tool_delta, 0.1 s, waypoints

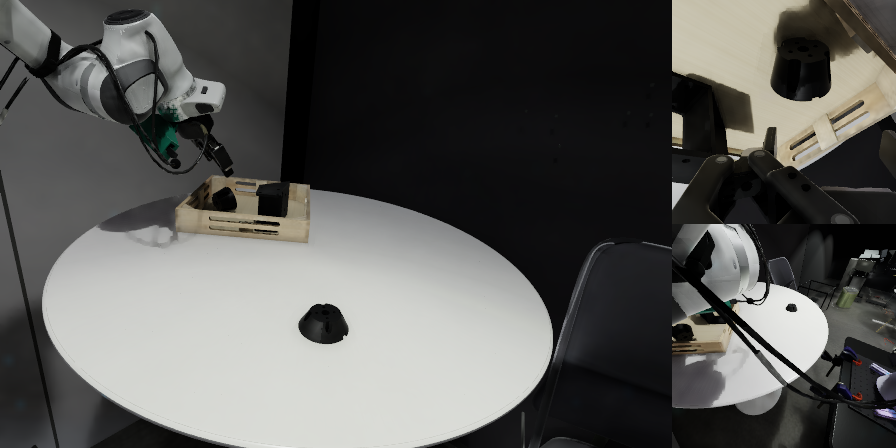R -251 199 817, 24 78 58, -73 -25 64, 76. Camera 319, 4 36 93, 99 -12 0

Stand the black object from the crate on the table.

R498501500500500500501
